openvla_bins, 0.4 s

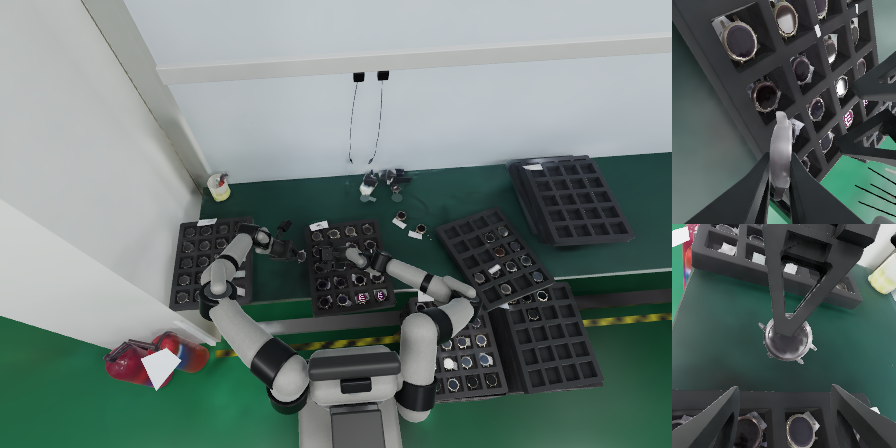R -66 117 1282, -86 11 50, -6 -99 12, 57. L -139 119 1292, 67 34 66, 72 -8 -69, 11. Camera 1316, -1 -49 -87

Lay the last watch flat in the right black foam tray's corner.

118 128 130 128 128 128 165 130 130 130 128 128 128 0
